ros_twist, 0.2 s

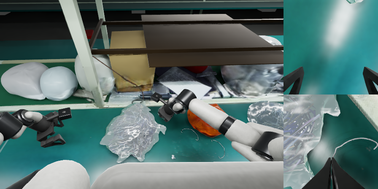R 512 -52 49, 26 33 -91, 78 -63 0, 1. L 369 401 118, 13 -28 -95, -91 -42 0, 89. Base. Camera 63 59 672, 70 -1 -71, -1 -100 0

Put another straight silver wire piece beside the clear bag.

right_twist: {linear: {x: -0.001, y: -0.008, z: -0.003}, angular: {x: -0.01, y: 0.00, z: -0.01}}
right_gripper: {position: 0.000}
left_twist: {linear: {x: 0.000, y: 0.000, z: 0.000}, angular: {x: 0.00, y: 0.00, z: 0.00}}
left_gripper: {position: 0.089}
cmd_vel: {linear: {x: 0.000, y: 0.000}, angular: {z: 0.00}}
